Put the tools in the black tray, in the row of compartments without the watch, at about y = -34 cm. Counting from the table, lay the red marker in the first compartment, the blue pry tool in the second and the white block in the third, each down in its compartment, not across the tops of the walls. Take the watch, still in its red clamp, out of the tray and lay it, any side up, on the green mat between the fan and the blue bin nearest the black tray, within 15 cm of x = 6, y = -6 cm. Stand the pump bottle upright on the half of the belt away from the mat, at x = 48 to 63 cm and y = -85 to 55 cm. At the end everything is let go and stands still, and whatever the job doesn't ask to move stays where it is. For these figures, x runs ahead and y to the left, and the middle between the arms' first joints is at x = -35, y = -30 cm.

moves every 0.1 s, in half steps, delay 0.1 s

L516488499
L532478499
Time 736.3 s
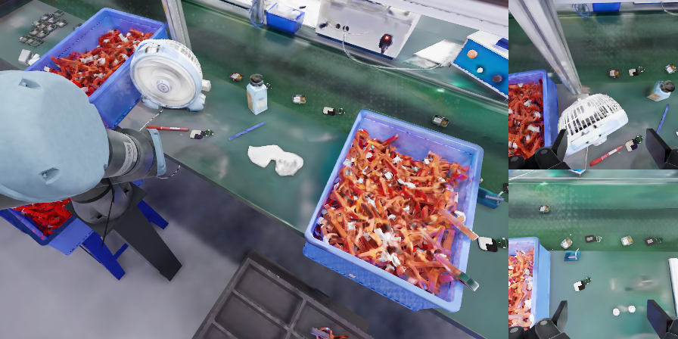C556 R659574285525589539585499447087 L433570431526587542584501445087

L557458498
L578444497
L566452497
L550464497
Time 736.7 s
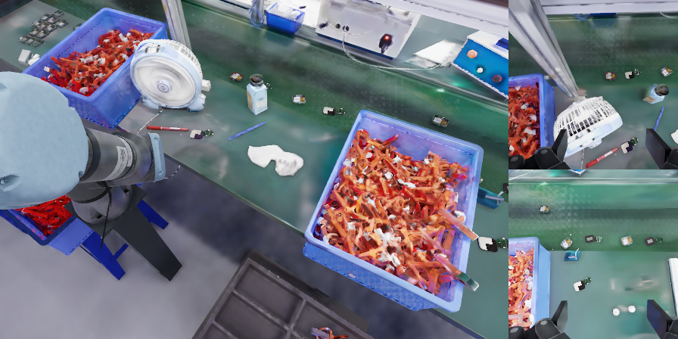C556 R659574285525589539585499447087 L439566431526587541584501445087

L529480498
L514490501
L507494500
L503496501
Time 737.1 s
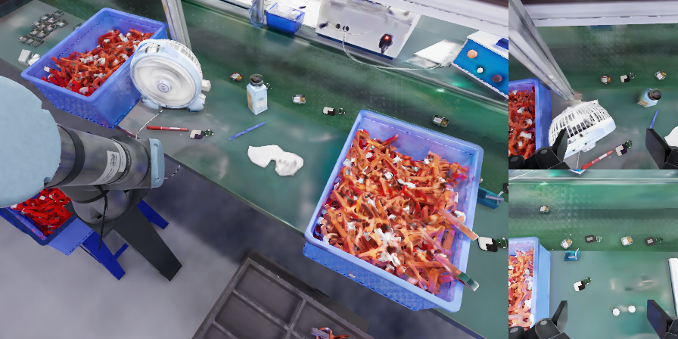C556 R659574285525589539585499447087 L444563430526587541584501445087

hold
hold
hold
hold
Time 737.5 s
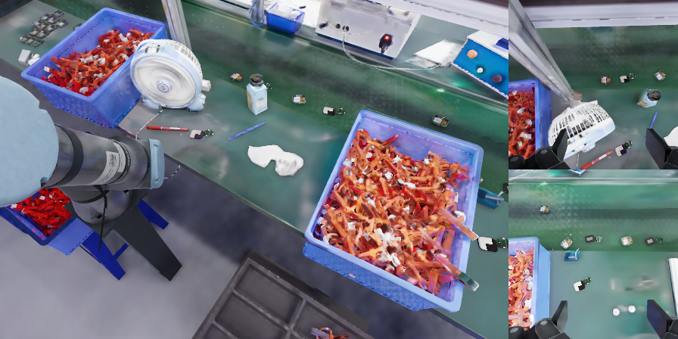C556 R659574285525589539585499447087 L444563430526587542584501445087

L500504504
L506512513502502499500
L514526527503504498500
L524544542505508497500
L536564555506510494500
L548582567507514493500
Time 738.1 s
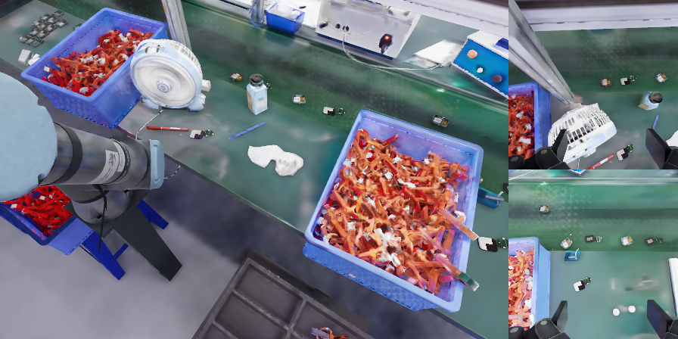C556 R659574285525589539585499447087 L446566434527586543583502444087

L560600574509516492500
L570618575511518491500
L581632570511520491500
L592646561513522490500
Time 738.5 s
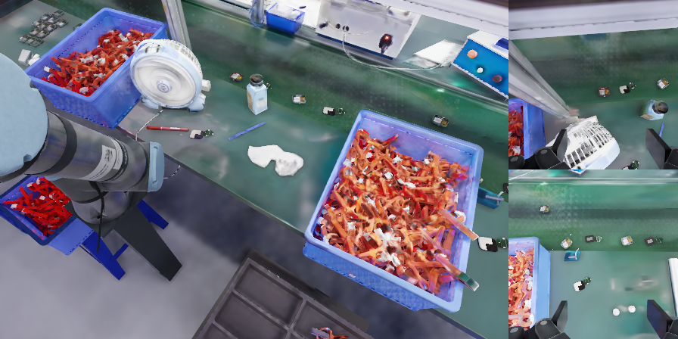C556 R659574285525589539585499447087 L452576442532584544579501439087

L599656547514524489500
L605664529514526489500
L608668508513528487500
L608670488513528487500
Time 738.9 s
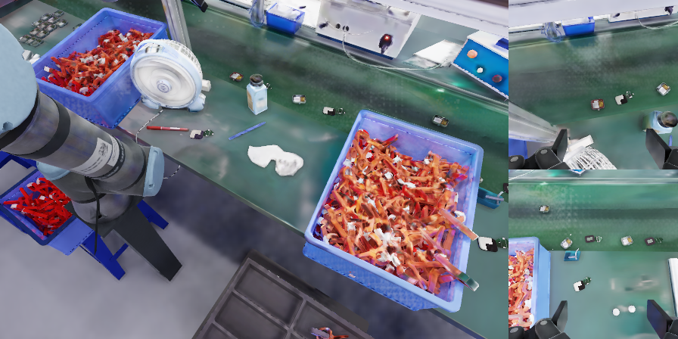C556 R659574285525589539585499447087 L465597450541579545572502431087

L606666465513528487500
L603658446513528487500
L596648427513528487500
L587636413513526487500
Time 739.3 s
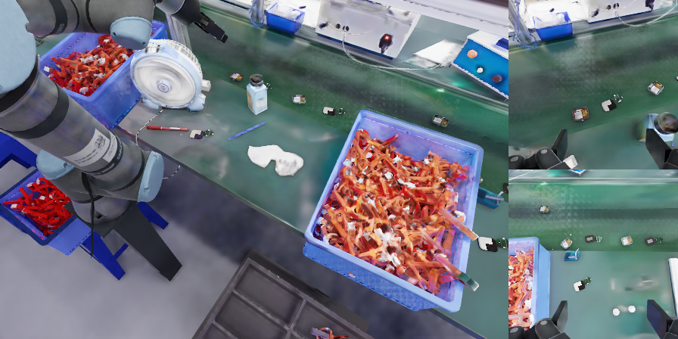C556 R659574285525589539585499447087 L478616446551574544564502423087

L578622402513526487500
L568606397512524488500
L557592394510522489500
L547576401508520490500
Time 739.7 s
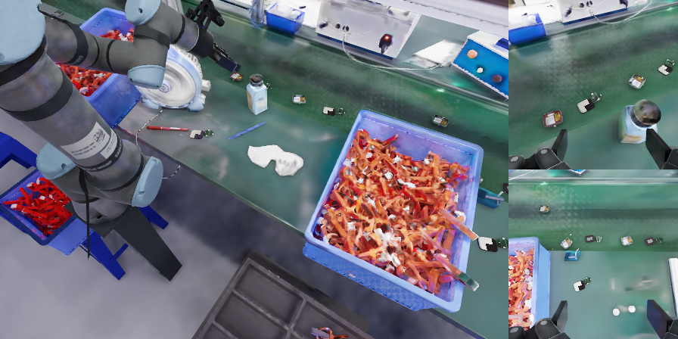C556 R659574285525589539585499447087 L487631435559569542556503417087

L536560410506516491500
L527546425505514492500
L519532444504510495500
L512520462502506496500
